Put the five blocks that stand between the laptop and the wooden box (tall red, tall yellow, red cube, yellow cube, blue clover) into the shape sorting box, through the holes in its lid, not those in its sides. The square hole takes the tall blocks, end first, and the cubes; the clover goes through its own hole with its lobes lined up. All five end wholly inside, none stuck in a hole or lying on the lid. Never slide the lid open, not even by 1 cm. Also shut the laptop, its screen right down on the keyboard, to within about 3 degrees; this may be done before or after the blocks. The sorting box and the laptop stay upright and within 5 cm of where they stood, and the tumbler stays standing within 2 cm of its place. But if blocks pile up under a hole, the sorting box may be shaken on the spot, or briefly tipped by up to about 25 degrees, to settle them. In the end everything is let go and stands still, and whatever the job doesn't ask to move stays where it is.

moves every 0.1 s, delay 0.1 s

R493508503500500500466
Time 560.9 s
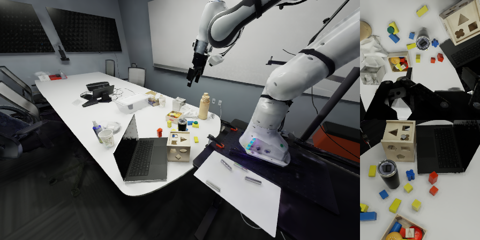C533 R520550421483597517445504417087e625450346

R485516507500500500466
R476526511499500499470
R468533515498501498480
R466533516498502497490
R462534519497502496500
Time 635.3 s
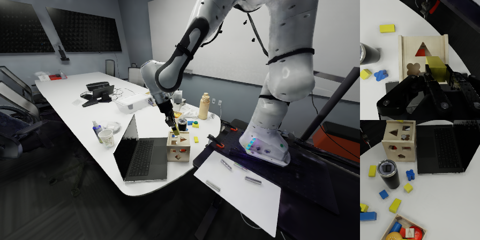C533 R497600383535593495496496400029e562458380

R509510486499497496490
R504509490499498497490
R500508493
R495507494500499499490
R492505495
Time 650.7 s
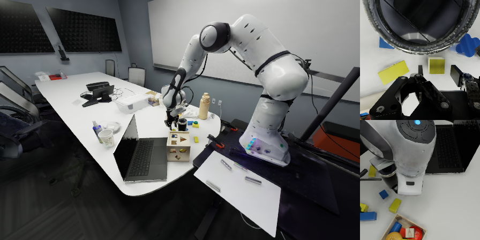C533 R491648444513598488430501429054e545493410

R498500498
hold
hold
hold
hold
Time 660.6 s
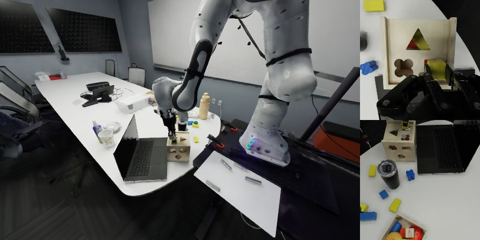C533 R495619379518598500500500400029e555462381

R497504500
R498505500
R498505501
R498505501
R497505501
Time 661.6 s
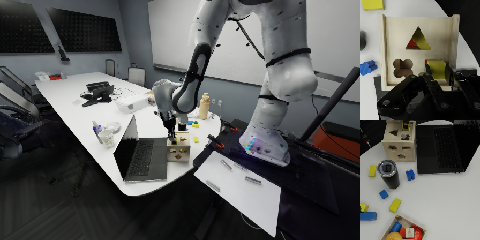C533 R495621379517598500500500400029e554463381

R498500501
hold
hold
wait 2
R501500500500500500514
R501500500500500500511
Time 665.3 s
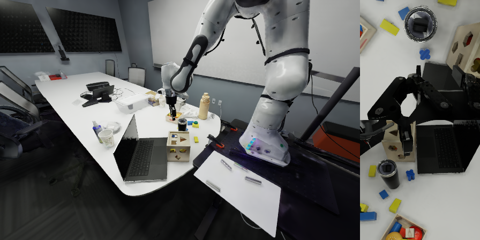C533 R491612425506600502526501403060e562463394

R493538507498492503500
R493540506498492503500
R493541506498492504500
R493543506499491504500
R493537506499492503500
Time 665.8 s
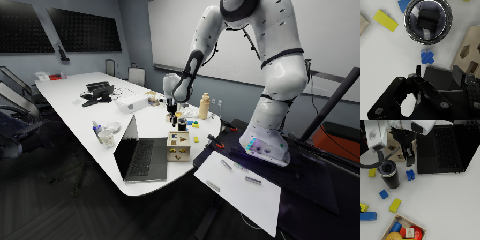C533 R491626426503600501532500405060e556470400

R493534506499494502500
R492529505499495502500
R492525505500495502500
R493522505500496502500
R493518505500496502500
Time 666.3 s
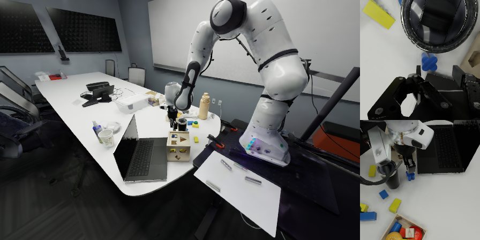C533 R491639426502600500536499407060e550479405

R493512504500497502500
R493509504500497502500
R493508504500497501500
R494509505501497501500
R494510505501497501500
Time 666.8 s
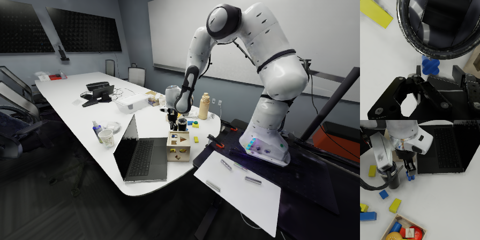C533 R490643426501600499537499407060e548483406

R494511504501497501500
R494508503
R494505504
R494502504
R494500504
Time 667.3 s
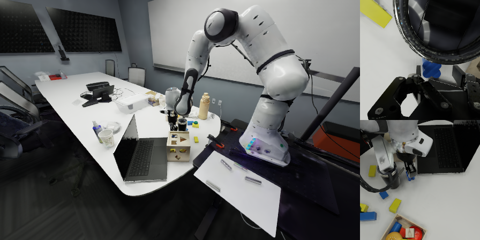C533 R490645426501600500538499407060e547485406

R494499504
R495499504
R496500503
R498500502
hold
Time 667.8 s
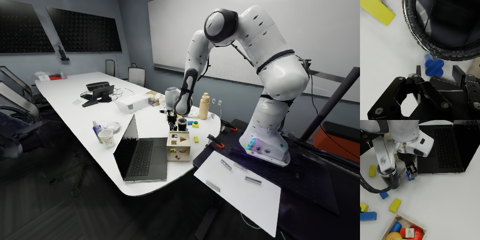C533 R489645427500600500539500408060e547485406

hold
hold
hold
R500504499
R500509498499502500500
R500512498
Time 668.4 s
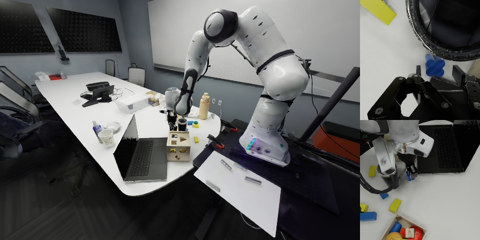C533 R489646427500600500540500408060e546486406

R500514499
R500512499
R499510500
R498507500
R498505500
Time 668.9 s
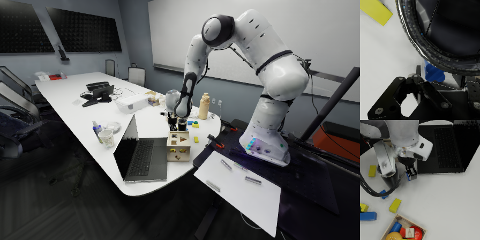C533 R490650427500600499539499408060e545489407

R498503500
hold
hold
hold
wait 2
R500500499500501500460
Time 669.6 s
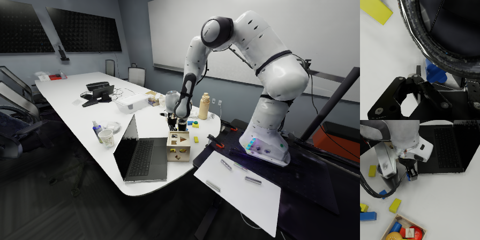C533 R489651427500600499539499408060e544490408

R500500499500501500460
R500500499500501500460
R500500499500501500460
R501500499500501500463
R501500499500501500464
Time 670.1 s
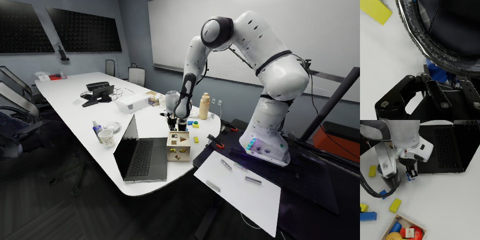C533 R489651427500600499539499408035e544490407

R501500499500500500464
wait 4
R501489499
R501479499
R501460499500501500490
R502443499500502500490
R505425497499506498490
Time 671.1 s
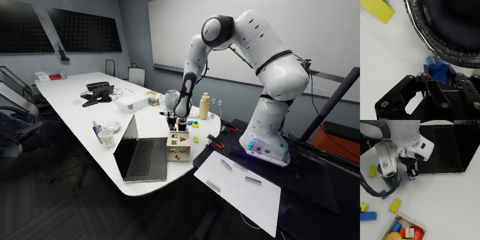C533 R487648428499600500538501407035e546487406

R509414496498509496490
R512431496498507496490
R516429493498508496490
R518429490498509496490
R522426480498511496490
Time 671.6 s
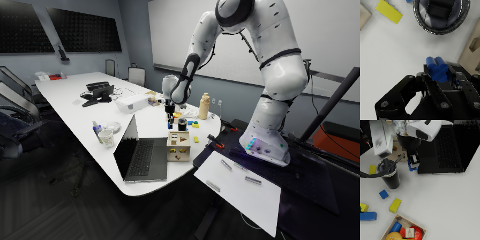C533 R485625428499600500529500404035e555472401

R525422472498511496490
R530436461498510496490
R534452455499509496490
R536466452499508496490
R531479465499506496490
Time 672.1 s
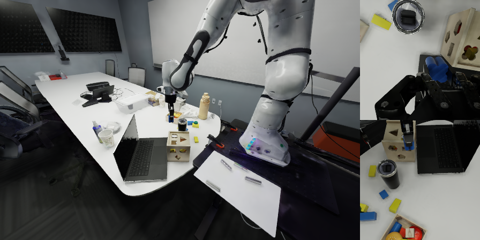C533 R490604416500600498515498401035e567458389

R530487465499506496490
R529492463499506496490
R530494458499507496490
R528499456499507497490
R525501461500506498490
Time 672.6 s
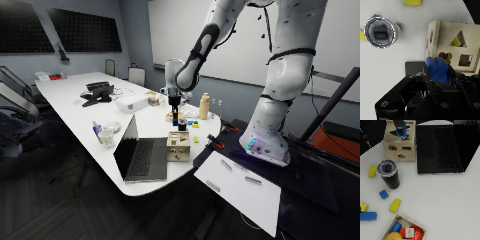C533 R497604402504600496506495400035e571454383

R521503468501505499490
R517506478501505499490
R513508485501504499490
R510508491
R505507496
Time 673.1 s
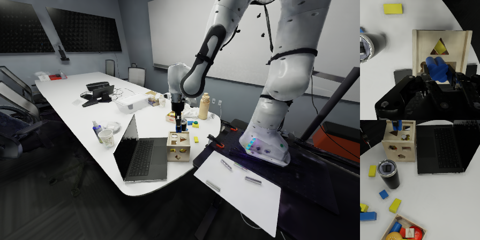C533 R502607392505600495499495400035e571453380

R501507500501500501490
R497508502
R497507503
R497508503502499500490
R495507504
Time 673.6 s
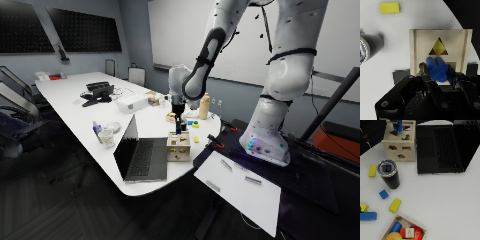C533 R501609392503600495498495400035e570454381

R495506503
R495504503
R496502503
R497501503
R498501504
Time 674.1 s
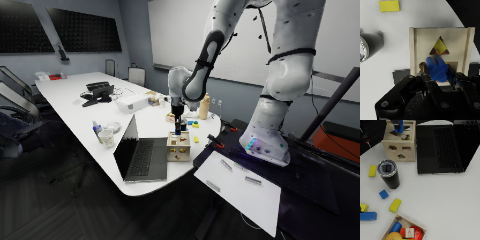C533 R500610392503600496498496400035e568455382

R498500504
R498501503
R499500502
hold
hold
